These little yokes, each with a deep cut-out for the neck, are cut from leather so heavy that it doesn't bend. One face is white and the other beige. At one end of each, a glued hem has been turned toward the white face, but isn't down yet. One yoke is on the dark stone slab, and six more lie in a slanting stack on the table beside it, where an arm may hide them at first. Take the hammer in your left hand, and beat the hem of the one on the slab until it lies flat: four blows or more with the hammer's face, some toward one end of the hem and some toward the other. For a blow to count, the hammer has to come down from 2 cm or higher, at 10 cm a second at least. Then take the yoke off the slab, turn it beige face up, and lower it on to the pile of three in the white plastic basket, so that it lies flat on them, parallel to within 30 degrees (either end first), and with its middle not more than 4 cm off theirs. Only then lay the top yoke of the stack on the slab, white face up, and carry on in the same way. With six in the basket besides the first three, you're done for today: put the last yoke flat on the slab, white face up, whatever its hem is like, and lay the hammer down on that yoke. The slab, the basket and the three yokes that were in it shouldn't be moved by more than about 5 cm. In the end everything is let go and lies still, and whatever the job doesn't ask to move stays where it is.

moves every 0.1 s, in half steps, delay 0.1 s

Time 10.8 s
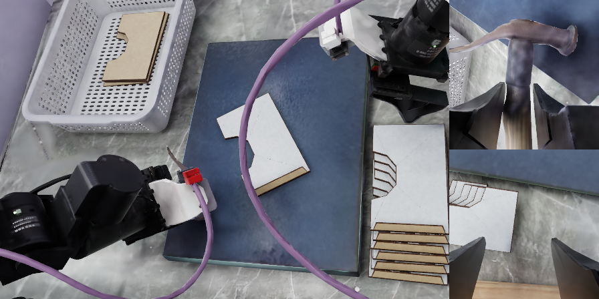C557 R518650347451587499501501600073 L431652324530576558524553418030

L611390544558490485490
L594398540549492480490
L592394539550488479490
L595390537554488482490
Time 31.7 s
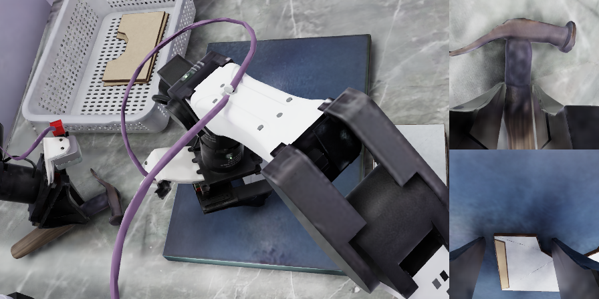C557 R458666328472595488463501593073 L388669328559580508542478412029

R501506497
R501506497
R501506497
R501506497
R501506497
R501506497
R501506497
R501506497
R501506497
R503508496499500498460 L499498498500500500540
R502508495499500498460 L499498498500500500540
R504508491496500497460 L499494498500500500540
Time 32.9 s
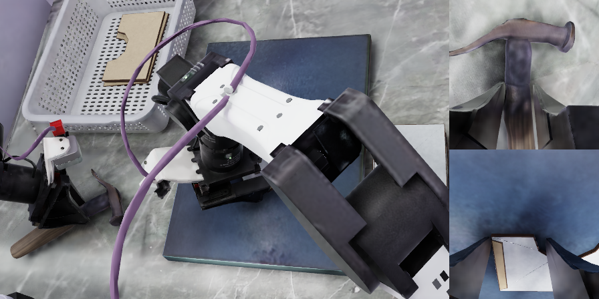C557 R458666329472595490464499593049 L388669328559580508542478412065

R506508490496500497460 L500490500500498500520
R506508490496500497460 L499474503499498498516
R506508490496500497460 L497456506496498497511
R506494490496502502490 L503430510489494492500
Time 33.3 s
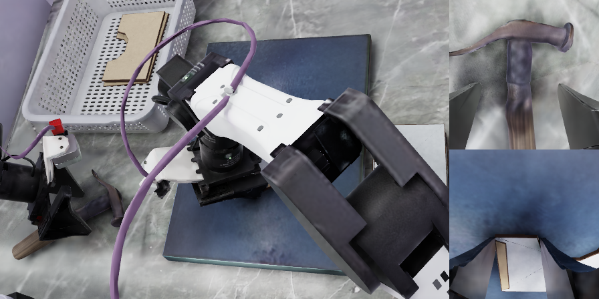C557 R458666329472595490464499593049 L387667329559580509542479412085

R506480490496502505490 L508414507481490485500
R504480491496504505490 L512434493478490485500
R503460489496508518490 L539440488467488477500
R503438489497514529490 L564448483456484469500
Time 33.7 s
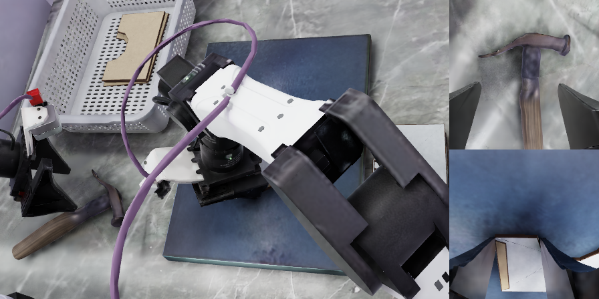C557 R458666329471595491464498593049 L388655334562578510543476413085

R502420487499518544490 L588440495450482466500
R498404492498522556490 L604434503450478463500
R491388509507524562490 L611432503448476462500
R485376519514524568490 L612432505445474462500
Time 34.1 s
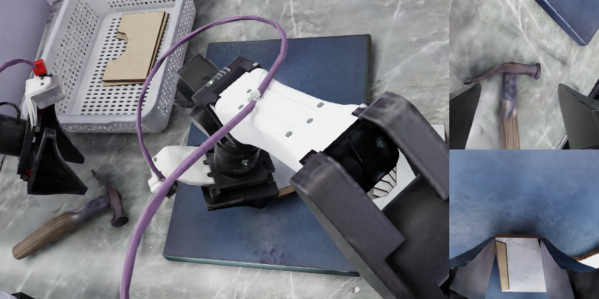C557 R461662324457590490474498596049 L402646337573568501542456421085

R481374519517522568490 L612432509445474462500
R480376518517520568490 L610432513445472462500
R481378519518520570490 L609432516446472463500
R482376521518520570490 L608430523448474462500
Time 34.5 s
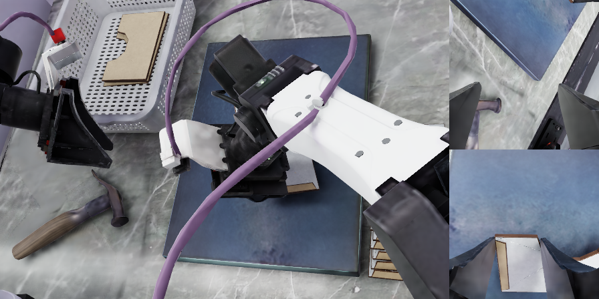C557 R462651323435576500488490599049 L418636338584554494539432438085

R484374520518520570490 L609430532450474463500
R482368521520520571490 L610430538452474462500
R482364521522518570490 L609428541455474463500
R485362522522518570490 L609426545457474462500
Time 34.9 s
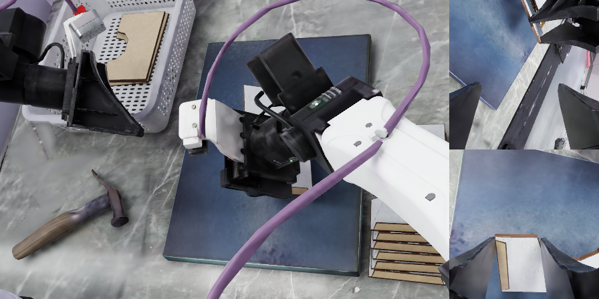C557 R463643322419558512505487599049 L435627342592539493533415458085

R487358523525518571490 L608426544457476462500
R492356523525518571490 L607422542458476461500
R494354519526518568490 L602418538466476462500
R495350521527518567490 L595418532471476463500
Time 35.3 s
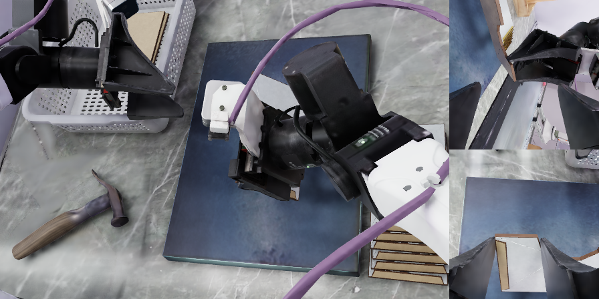C557 R463634322410536524521489597049 L451620346597524495523404483085

R496364518527512554490 L572428524481480469500
R500364516530514554490 L567442514486480474500
R506362515530516554490 L565460506490480478500
R513358511531520561490 L547478506494480485500
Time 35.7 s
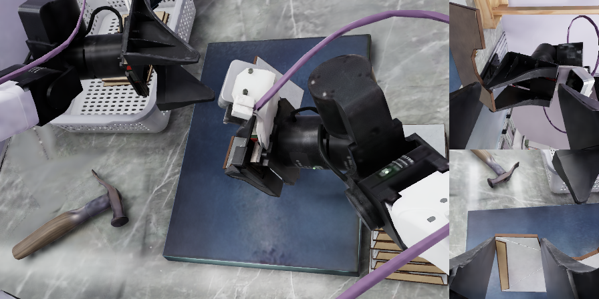C557 R463626322406516531531492595049 L462613345599511497511401496085

R517350514532526562490 L529486512499482489500
R520346516532528562490 L508490523503484494500
R520350516532528558490 L500498525504484495500
R520358512531524553490 L497502524504486498500
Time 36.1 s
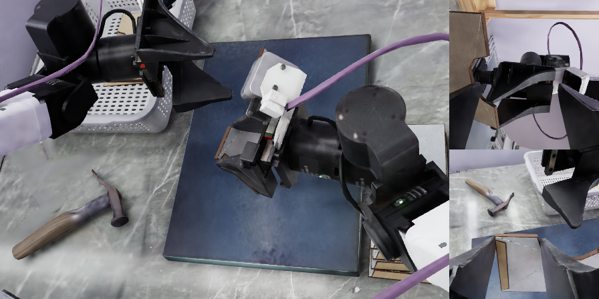C557 R464617323409495541541498591049 L466610344600508498508400499085

R517378511529520541490 L496506523504486498500
R516390505526516536490 L497506520504488498500
R515398503526514531490 L500506512504492500500
R517404502525514530490 L499502510
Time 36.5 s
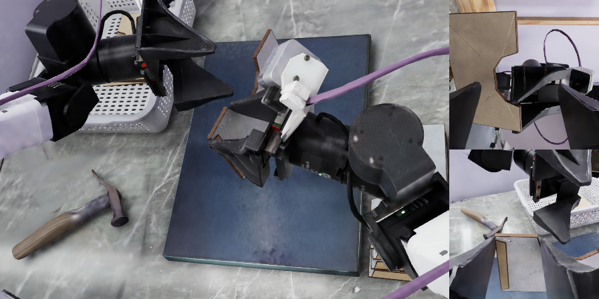C557 R465610324413482547548501588049 L467611345600507503507400498085

R516408500525514530490 L498500505
R516410500523516531490
R518410499522516529490
R516416500522514527490
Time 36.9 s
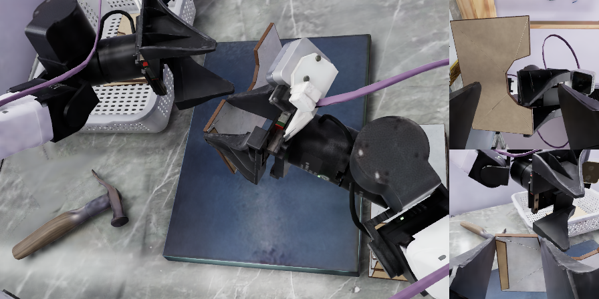C557 R465606324417475550551503586049 L467611346600507504507400498085

R517422502520512521490
R516428500521510518490
R516434500521508514490
R515436499521508514490
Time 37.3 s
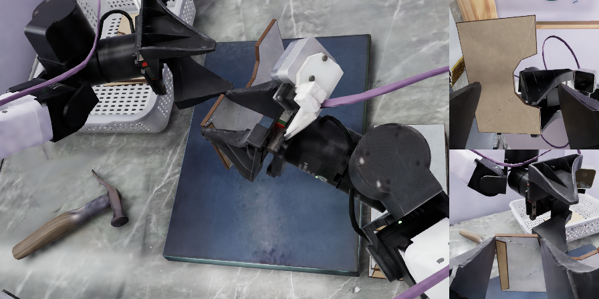C557 R465604324419472551552504585049 L466611346600507505507400497085

R515438499521508514490
R512440498518506513490
R510452497516504509490
R506468499510502506490
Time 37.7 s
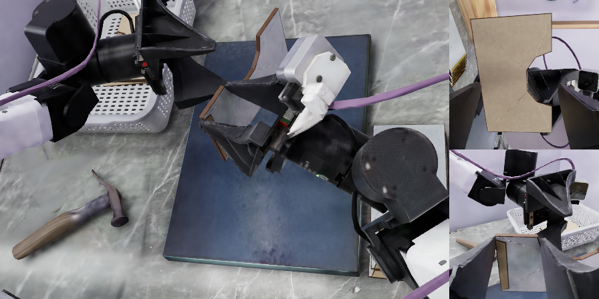C557 R467599324422465551554501584049 L466611346600507505507400496085

R502482504
R500492504
R498494505
R497496504
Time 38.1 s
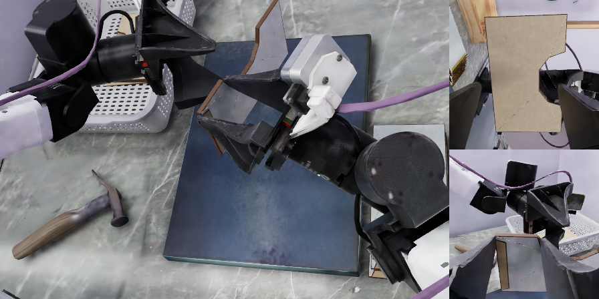C557 R467597324422462551555500584049 L466611346600507505507400497085

R497498504
R497504504
R499508503
R499508503
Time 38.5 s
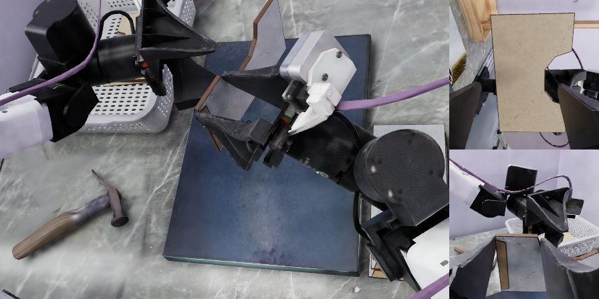C557 R467595324423461550555499584049 L466611346600507504508400497085

R499508503
R498508501
R498508501
R498506501
R498504501
hold
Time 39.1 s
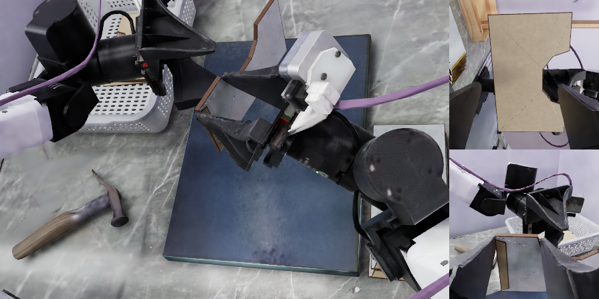C557 R467596324422462551555500584049 L466611346600507504508400497085

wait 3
L506506494496500500500
L511512487491502500500
L516512484491502500500
L520514482493500499500
L525514479
L529516478
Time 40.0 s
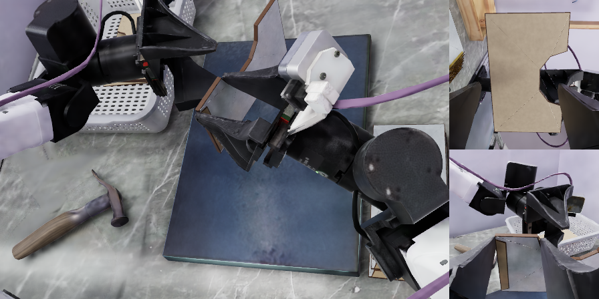C557 R467596324422463551555500584049 L468611345600507503507400499085

L528518480
L526520481
L524520482
L523520483
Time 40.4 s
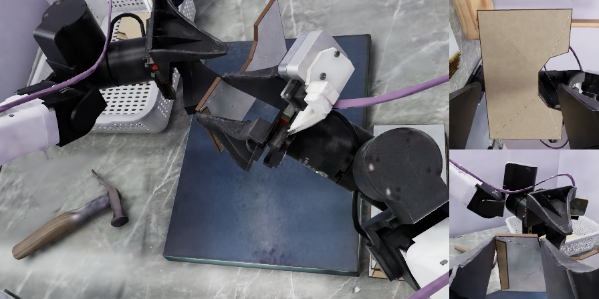C557 R467596324422463551555500584049 L471611343600507503507400500085

L519520485
L519518485
L521520484
L519520485
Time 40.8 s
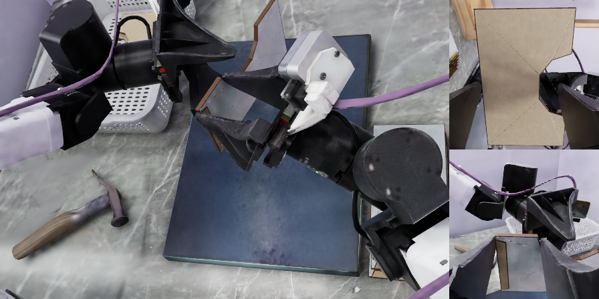C557 R467596324422463551555500584049 L473611342600507503507400500085

L516520487
L510518490
L511518487
L511518487
L511518487
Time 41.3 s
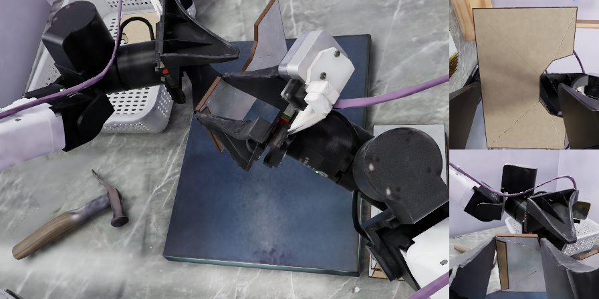C557 R467597324423463551555500584049 L473611342600507504507400500085

L509516488
R501494497 L508512489
R500492496 L506508490
R500492496 L503508494
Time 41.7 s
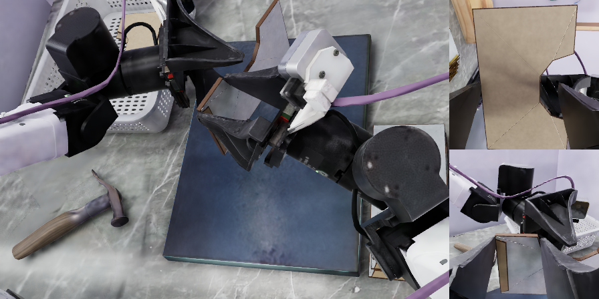C557 R467597325422464552555501583049 L475613341600507505507400500085

R501492497 L500506496
R501492497 L498506496
R501492497 L499506498
R500492496 L498506496
R501492497 L499506498
R501492497 L499506498
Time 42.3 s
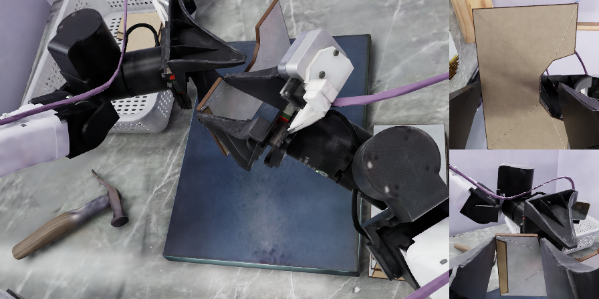C557 R467597325422463551555501584049 L475613340600507505507400500085

R501496497 L498506501
R499506503 L496502509
R499512503494500497490 L495500512
R500514504494502497490 L494498510
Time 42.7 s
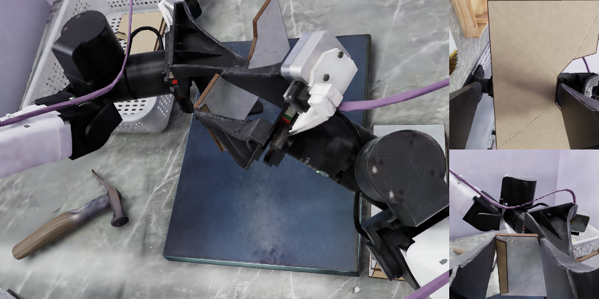C557 R467595324423460550555499584049 L475614339600507502507400501085

R497514504494502497490 L496498509
R499512503494500497490 L498498508
R499510503 L498498508
R501504502 L499496507
L498496505
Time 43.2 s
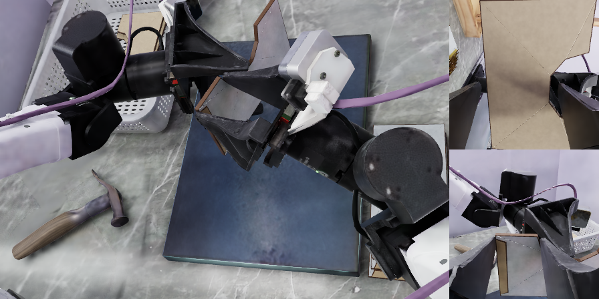C557 R467597324422463551555500584049 L475614339600507502507400501085

R502496499 L498496505
R502494499 L498496505
R502494499 L500496504502498499460
R502494499 L501496502502500499460
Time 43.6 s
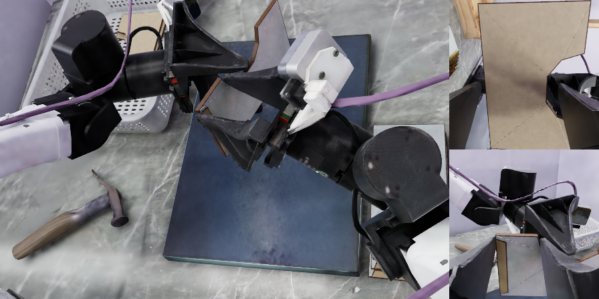C557 R467597324422464551555501584049 L475614339600508503508400501075

R499496498 L500496500502500499460
L502494499502500499460
L502494499502500499460
L502494499502500499460
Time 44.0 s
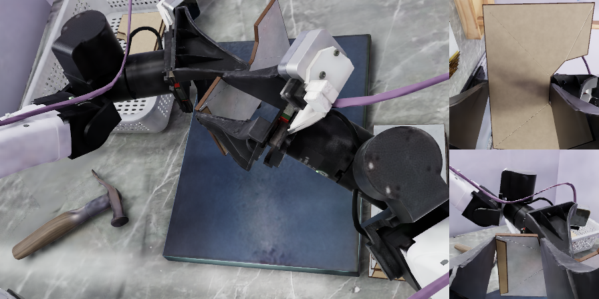C557 R467596324422463551555500584049 L475614340600508503508400501067

L502494499
L502496499
L502496499
L502496499
L502496499
L500496500
L500496500
L500496500
L500496500
L500496500
L500496500
L500496500
L500496500
R502500499500500500514 L500496500
R502500499500500500514 L500496500
R502500499500500500513
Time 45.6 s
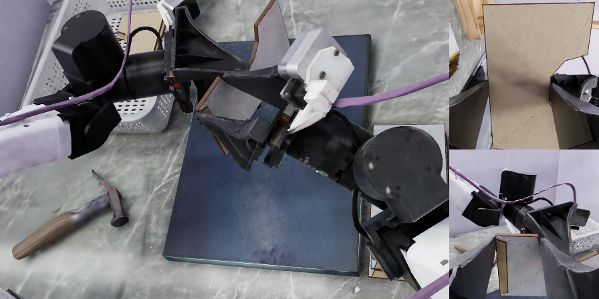C557 R467596324422462550555500584060 L475614340600508504508400501067

R501504502 L500496500
R499510503 L500496500
R497512504 L499496498
R497510504 L499496498
R511512494495500496500 L499496498
R525512487494500494500 L499496498
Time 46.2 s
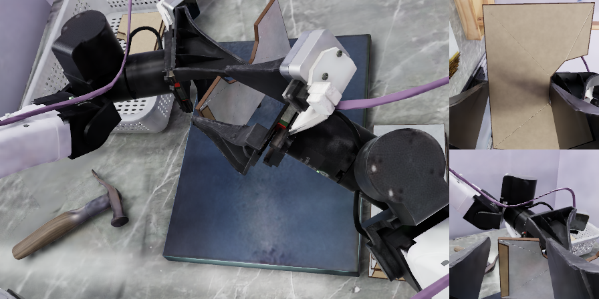C557 R467595324423461550555499584062 L475614340600508504508400501067

R538522482491496484500 L487498509502500504490
R549540482486494474500 L477500520505500509490
R546578497475492459500 L459506538509498520490
R534608509468488449500 L447516554513496532490
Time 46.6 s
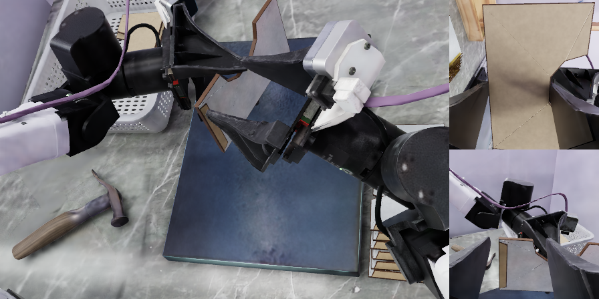C557 R475591321421464550555494583062 L473614343599510506510401499067

R526622518464484442500 L441528559514496542490
R524618523466482441500 L441542559514496551490
R527606520468482442500 L442560557513496557490
R530610518468482442500 L441582559508494561490
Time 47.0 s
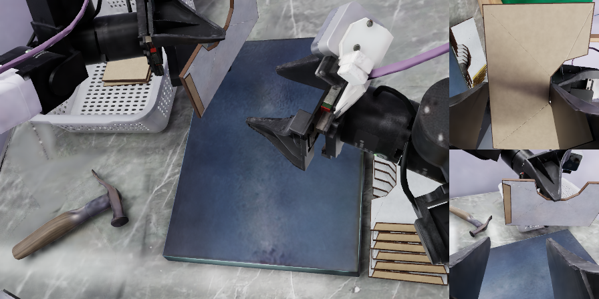C557 R481602326414491550551491586062 L466609355596525514527405484067

R530616513467482443500 L439602560503492564490
R534616511467482443500 L436608562500490566490
R536616508467482443500 L433600561501490565490
R540614503468480442500 L433588561505490563490
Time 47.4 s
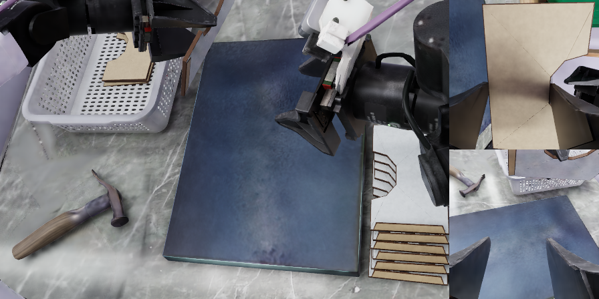C557 R486613332414520546545489589062 L459617368585547523552417479067

R543612499469480444500 L431584561507490562490
R544610497468482445500 L429582562507490562490
R548608497469484444500 L428582564507490562490
R551604497469486444500 L426580565507488562490
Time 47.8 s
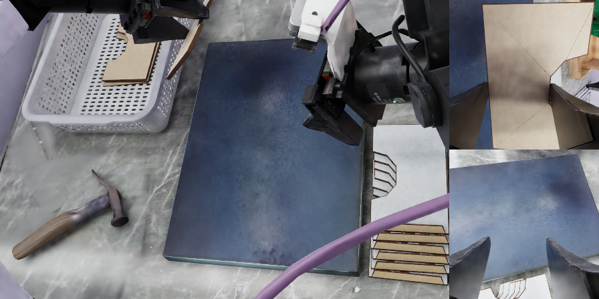C557 R491625335419546537536489593062 L451622379569564533572436475067

R553600496471486443500 L426578565507488562490
R554596498472486445500 L425576563507488562490
R553594496472484445500 L424572566507488562490
R552590499470484446500 L424572566508488561490
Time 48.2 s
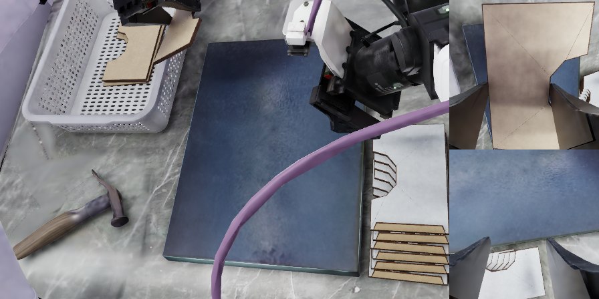C557 R499636339433568528529490595062 L444628392548576544588459475067

R551588497469484444500 L424572566508488561490
R547584495470484446500 L424572562507488560490
R534566484475486459500 L441560541501490547490
R527558478478488464500 L446556534501492543490
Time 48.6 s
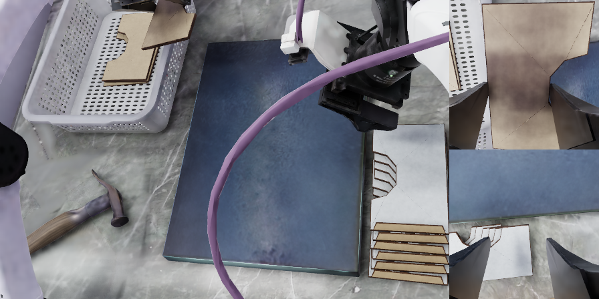C557 R505647343450585517522493597062 L436633403526580554596483477067

R522550477480490468500 L450550529500492541490
R515548482482490471500 L453546530500492538490
R512546484482490476500 L459546525500492534490
R510544481482492480500 L466546509494494526490
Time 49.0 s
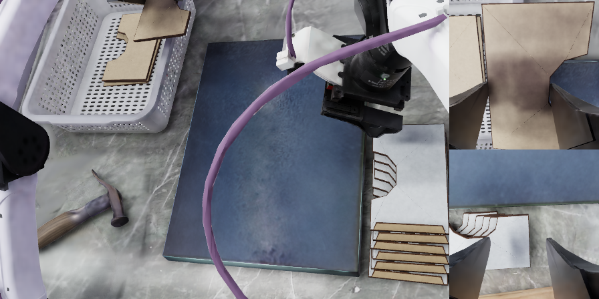C557 R508652342462592512519495598062 L431635410514579559598498480067

R507540480485494485500 L475540496492496518490
R503536480487494489500 L483534493491498512490
R500536479486494492500 L486532492490498510490
R500540479486494492500 L488534491491500509490
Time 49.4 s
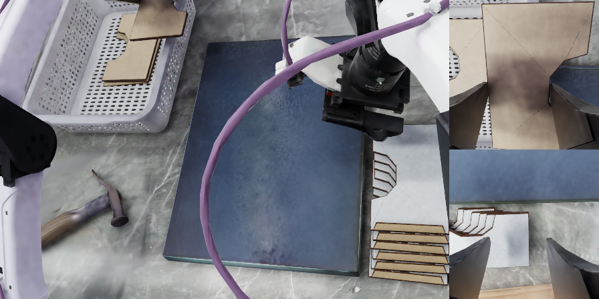C557 R509654343467594510518496598062 L429636410510580559598502481067

R500544479486494492500 L490532490491500509490
R498542480487494493500 L491534491490500507490
R498536480488494495500 L493524492493500504490
R497532479486496496500 L497518495495500503490
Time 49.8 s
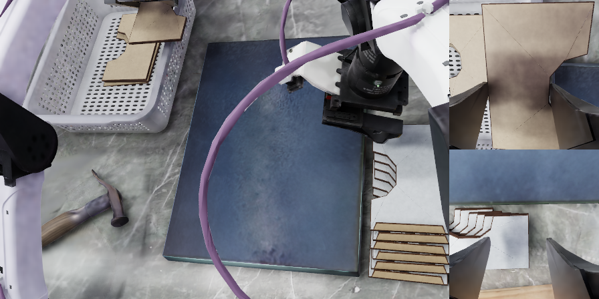C557 R509657343469595509517496598062 L428639410507581558598504481067

R498530476487496498500 L498512496
R498528476487496498500 L499508498
R498528476487496498500 L499506498
R497528474487496498500
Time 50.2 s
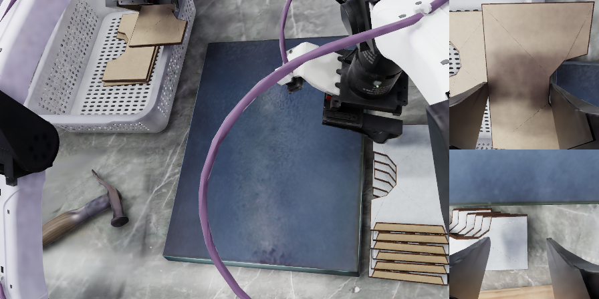C557 R509657343469595509517496598062 L428641409506583556598505481067

R498526476487496498500
R499520478490496499500 L501494502
R500510484493498499500 L501494502
R502504487 L501494502
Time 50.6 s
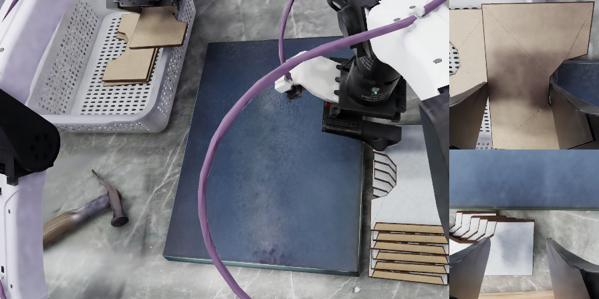C557 R509660341470595504516500599062 L428641409506583556598505481067

R501500493 L501494502
R500498496 L501494502
L503494501
L503494501
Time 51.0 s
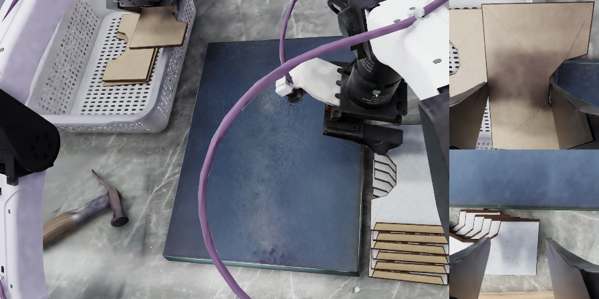C557 R509661340470596503516502599062 L428641409506583556598505481067

L503494501
L501494502
L501494502
R496506505 L478496505
R495514507501498502500 L455498509
R495520507 L430502513
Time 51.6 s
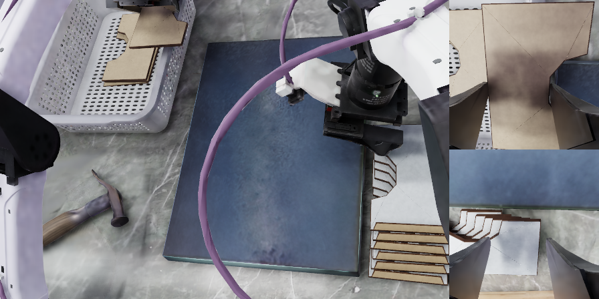C557 R509661340471596503516502599062 L427642409506583555598506480067

R495524507 L409494517502498499490
R495524507 L408472523509498495490
R494522510 L403468523510498497490
R494520510 L411472521510502497490
